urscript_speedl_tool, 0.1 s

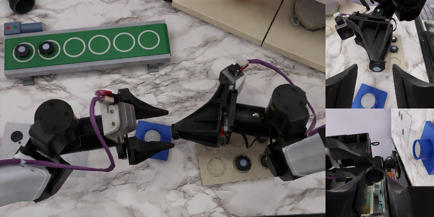R 46 738 241, -98 6 19, 5 100 -8, 30. L 13 715 231, 99 2 17, 17 0 -99, 55. Camera 853, 1 94 35, 100 -1 0

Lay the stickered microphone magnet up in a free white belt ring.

speedl(in_tool([0.000, 0.000, 0.000, 0.00, 0.00, 0.00]), a=5) # right
rq_move(200) # right
speedl(in_tool([-0.008, 0.006, 0.016, -0.02, -0.01, 0.01]), a=5) # left
rq_move(88) # left
